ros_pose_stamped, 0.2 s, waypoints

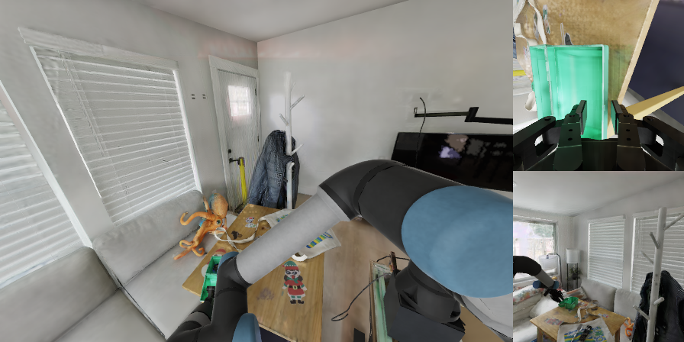R 578 364 40, 35 -68 -64, -29 57 -77, 27. Camera 269 569 617, 50 -79 -36, -86 -51 -6
pose: {position: {x: 0.5785, y: 0.3644, z: 0.0396}, orientation: {x: -0.214, y: 0.881, z: -0.410, w: 0.101}}
gripper: {position: 0.0275}

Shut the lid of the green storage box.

pose: {position: {x: 0.5862, y: 0.3443, z: 0.0321}, orientation: {x: -0.215, y: 0.881, z: -0.411, w: 0.099}}
